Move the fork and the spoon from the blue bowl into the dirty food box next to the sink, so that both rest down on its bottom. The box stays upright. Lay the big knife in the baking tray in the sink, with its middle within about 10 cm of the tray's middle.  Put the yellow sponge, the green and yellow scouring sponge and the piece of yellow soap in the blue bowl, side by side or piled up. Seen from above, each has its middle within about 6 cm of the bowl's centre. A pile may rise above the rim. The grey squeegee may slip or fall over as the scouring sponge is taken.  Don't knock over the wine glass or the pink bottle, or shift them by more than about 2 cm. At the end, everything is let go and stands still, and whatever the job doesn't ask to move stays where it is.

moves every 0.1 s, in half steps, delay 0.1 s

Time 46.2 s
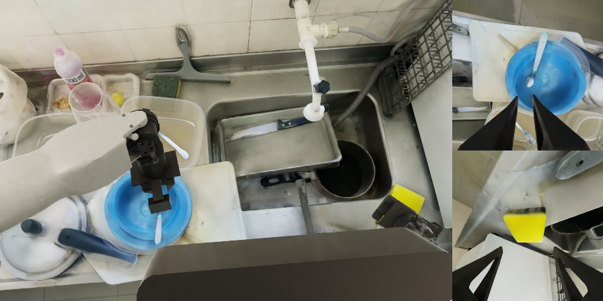C573 R612737277534586537421506561089e600690149 L464722288503594467402496479025e373650249

L493488487498510496500
L495494486496508498500
L496496478494510498500
L496496476494512498500e494484502
L494498477496510500500e494484502
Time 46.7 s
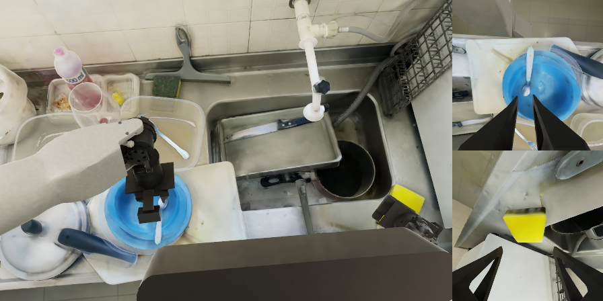C573 R612737277534586537421506561089e600690149 L462721283503593464401499488025e371648247

L495494488498508500500
L498490494498506498500
L497494488498506498500
L495498484496506498500
L497498490
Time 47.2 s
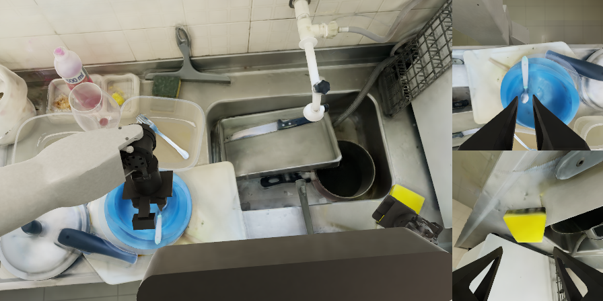C573 R612737277534586537421506561089e600690149 L461722279502592460400500496025e370646246

L498498496
hold
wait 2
R510528507500492500500 L501524488
R519556513500486500500 L504552478500496500500
R527564510498486498500 L506560474
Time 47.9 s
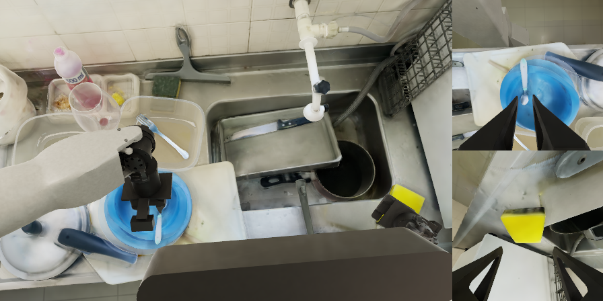C573 R612738278533586538420505559089e601690149 L461722278502591459400500497025e370646246

R527558510498494496500e553488518 L504558468
R521556520e540498525 L506552476
R515536519 L507534486e507528484
R511516515 L505518492e505524486
R501502508502500500477 L504510494500498500475
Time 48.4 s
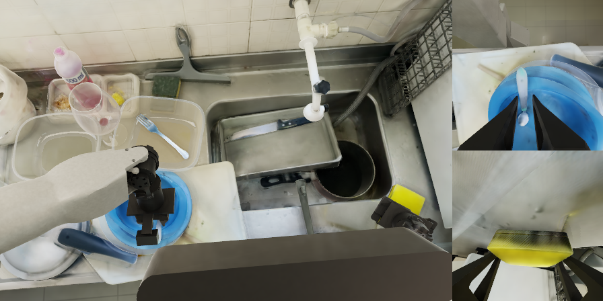C573 R617753281532587538416507554089e612688153 L461735272503591459400501495025e371652242

R500502504502500502477 L502506494500500502475
R502500500502500500488 L502502500500500500488
R500500500500500500494 L502500502502500500490
R500500502500500500494 L504500502502500500490
R500500502500500500494 L502500504500500500490
